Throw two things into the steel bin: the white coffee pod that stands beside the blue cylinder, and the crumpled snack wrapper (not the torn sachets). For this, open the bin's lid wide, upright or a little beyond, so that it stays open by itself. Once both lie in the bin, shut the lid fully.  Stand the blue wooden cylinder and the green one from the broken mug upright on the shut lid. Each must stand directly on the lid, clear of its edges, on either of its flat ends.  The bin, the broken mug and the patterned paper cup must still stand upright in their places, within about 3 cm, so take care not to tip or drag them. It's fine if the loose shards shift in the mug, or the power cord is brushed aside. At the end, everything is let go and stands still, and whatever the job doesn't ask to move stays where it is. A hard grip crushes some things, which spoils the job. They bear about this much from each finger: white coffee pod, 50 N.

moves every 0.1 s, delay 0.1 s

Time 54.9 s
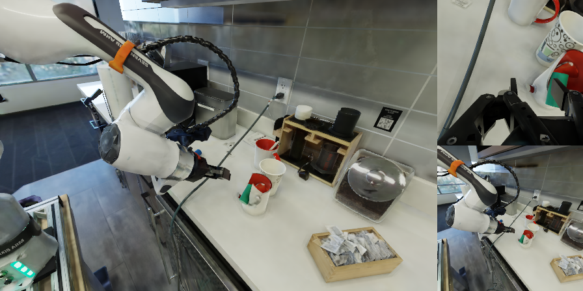C531 R504596365560565548578467447047e383480334

R515512469505508502500
R516515468505509502500
R517515469505508502500
R516510478504506501500
R519509487503504500500
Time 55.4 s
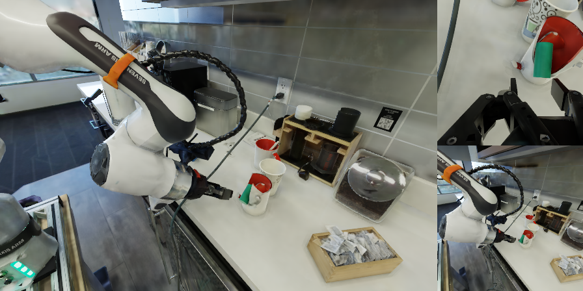C531 R506601355562565544573472437047e386481334

R522508493503503500500
R524509496503502499500
R525509495502502499500
R524509494502502499500
R524508494
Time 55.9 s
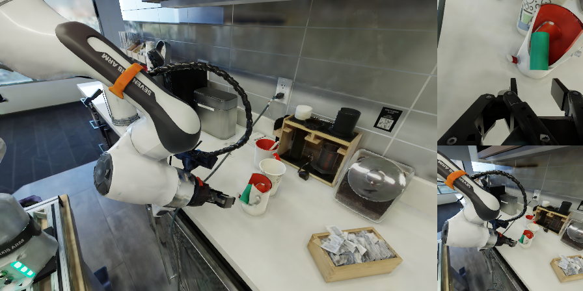C531 R508605354563565543571474435047e390482334

R523507494502502499500
R523507494
R521505494
R519503495
R517501496
